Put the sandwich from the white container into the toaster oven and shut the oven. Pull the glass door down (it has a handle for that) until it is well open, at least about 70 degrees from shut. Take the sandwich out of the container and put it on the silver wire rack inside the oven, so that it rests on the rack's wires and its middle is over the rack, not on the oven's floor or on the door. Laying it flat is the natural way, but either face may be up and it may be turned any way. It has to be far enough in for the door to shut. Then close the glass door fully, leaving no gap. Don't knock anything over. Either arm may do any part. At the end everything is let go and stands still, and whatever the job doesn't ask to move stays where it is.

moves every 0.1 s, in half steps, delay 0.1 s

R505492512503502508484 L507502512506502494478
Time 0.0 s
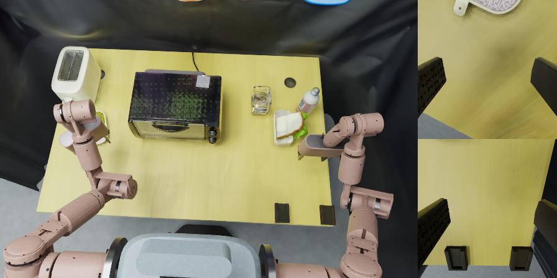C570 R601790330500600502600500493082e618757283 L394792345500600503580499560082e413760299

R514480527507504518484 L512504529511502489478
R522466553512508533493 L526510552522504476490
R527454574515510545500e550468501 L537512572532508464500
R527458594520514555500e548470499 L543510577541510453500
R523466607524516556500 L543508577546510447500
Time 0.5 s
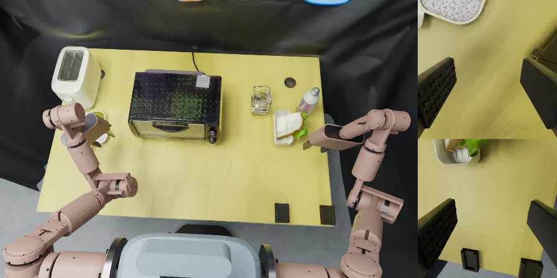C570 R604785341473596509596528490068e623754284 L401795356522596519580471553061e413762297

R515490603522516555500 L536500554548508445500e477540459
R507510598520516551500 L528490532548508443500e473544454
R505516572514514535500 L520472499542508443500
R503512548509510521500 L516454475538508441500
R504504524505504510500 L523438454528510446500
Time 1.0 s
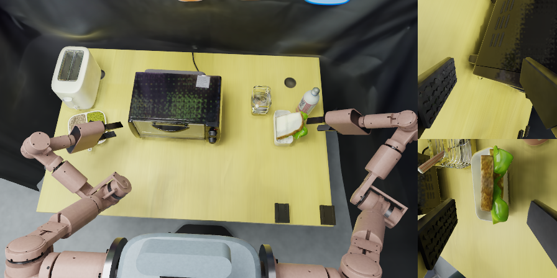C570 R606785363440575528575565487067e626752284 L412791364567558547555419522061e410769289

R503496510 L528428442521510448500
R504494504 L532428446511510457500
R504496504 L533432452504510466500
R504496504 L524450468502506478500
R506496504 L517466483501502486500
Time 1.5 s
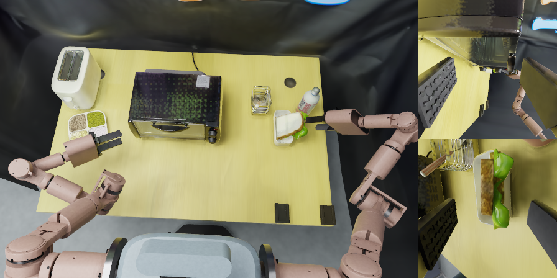C570 R606786364438573529573567487067e626753284 L420776349587523544521403509061e410770286

R504498502 L506482494499500492500
L500492502e494506494
L496498506e494506494
L496498504
L496498504
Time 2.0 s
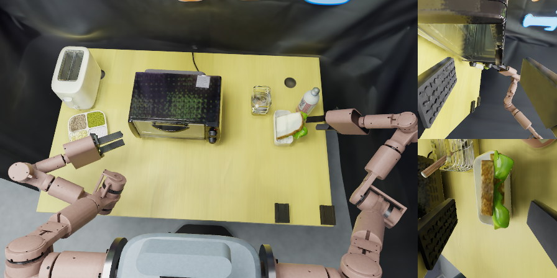C570 R606786364438573529573568487067e626753284 L422772347589517543515402508061e412770286

L496498504
L496498504
hold
hold
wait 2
L516500503502500498479
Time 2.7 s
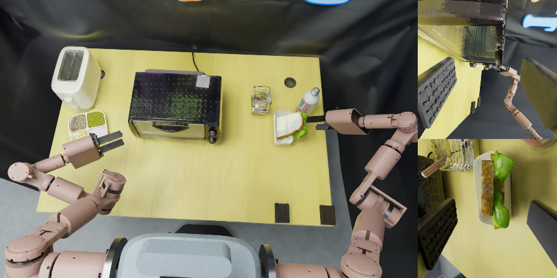C570 R606786364438573529573568487067e626753284 L422772348588517543515402508061e413770286

L532500504504500496479
L567498509505498490491
L595498513507498485500
L611498514507498483500
L613498516505498482500
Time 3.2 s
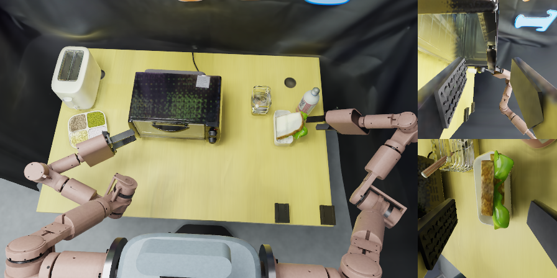C570 R606786364438573529573568487067e626753284 L436771351588509546508400503041e422770281

L597502515503500488500
L585512508502502494500
L559506516e485522457
L545504515
L531504510
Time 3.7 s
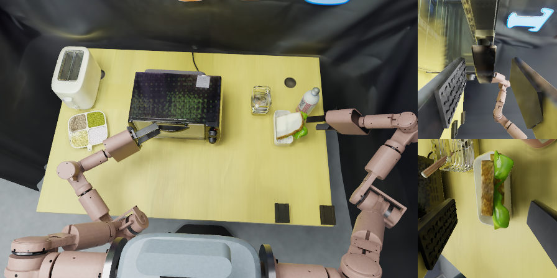C570 R606786364438573529573568487067e626753284 L456771356588500547500400500041e423780261

L521498509e479512487
L510500505e477512488
L502506500
hold
hold
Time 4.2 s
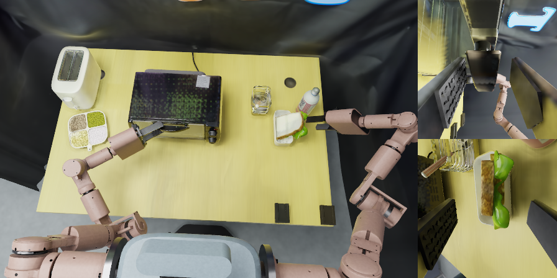C570 R606786364438573529573568487067e626753284 L460771358588501547501400500041e420781259

hold
L502502498500500500470
L504502496500502500470
L504502496500502500487e467516484
L506502496500502498494e456520479
L503504488504502500494
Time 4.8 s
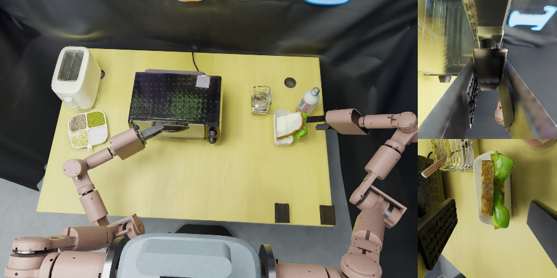C570 R606786364438573529573568487067e626753284 L460772358588501547501400500017e417783257

L499504484506500500494
L498506472514500497504e465516458
L499510462522500496500e452520445
L501514452526502498500
L497518452528502498500
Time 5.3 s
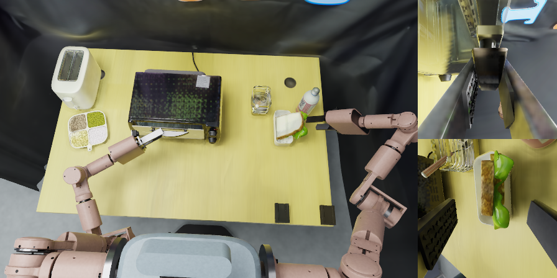C570 R606786364438573529573568487067e626753284 L459773352588493547500401485017e409786248

L497520456526500496500e467508456
L497520458524500496500e461508459
L498518468516502497500
L499514480508502497500
L501506490
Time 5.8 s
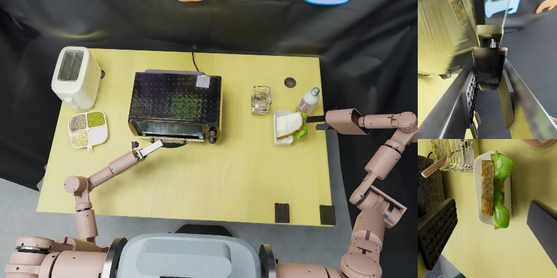C570 R606786364438573529573568487067e626753284 L459776343588481544498407463017e404788239

L502502496e483502493
Le483502493
L502502496
hold
hold
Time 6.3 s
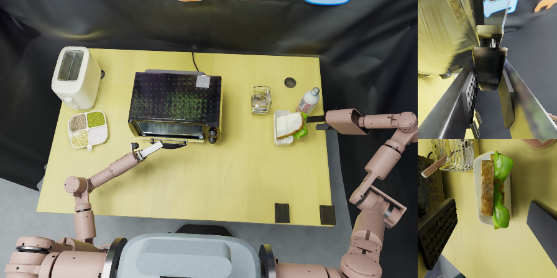C570 R606786364438573529573568487067e625753284 L459776343588480544498407462017e401788239

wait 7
R496504502502500500500 L492502497494504502539
R492510505502502498500 L484502495490504505539
R490514507502502498500 L466506494487506511519
R488516507504502498500 L453508491483510513500e421500511
R485522509504502496500 L443518486479516519500e403496521
